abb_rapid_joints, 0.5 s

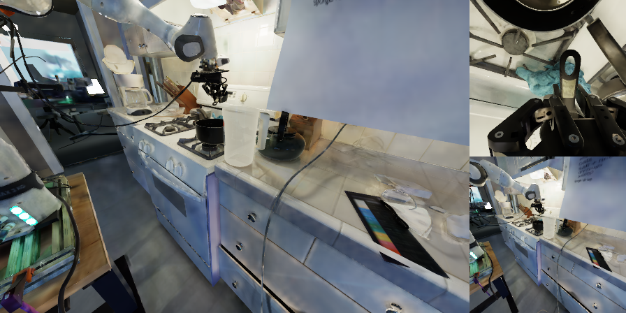R joints -3 23 -4 -90 22 134 -45, 766 -32 191, 38 20 -90, -47 89 0, 26. Camera 203 -699 312, 64 60 -48, 69 -72 2
MoveAbsJ [-2.7,23.4,-3.6,-90.3,21.7,134.3,-45.2], vmax, fine, tool0;
g_MoveTo 26.5;

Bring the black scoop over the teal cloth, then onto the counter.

MoveAbsJ [2.4,45.4,-4.6,-63.1,15.0,128.8,-29.7], vmax, fine, tool0;
g_MoveTo 0.0;
